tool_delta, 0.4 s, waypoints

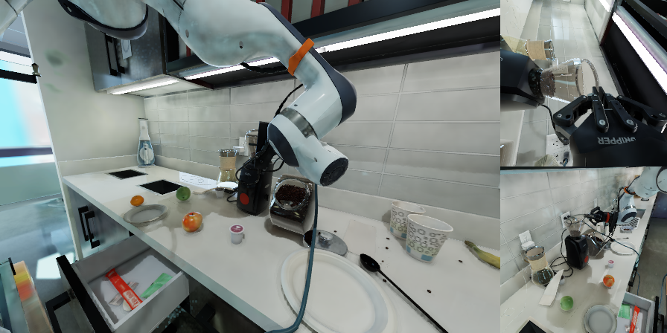R 67 -7 618, -29 -23 93, 6 -97 -22, 9. Camera 355, 1 21 98, 100 -4 0

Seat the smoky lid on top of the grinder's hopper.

R501493499502500500513
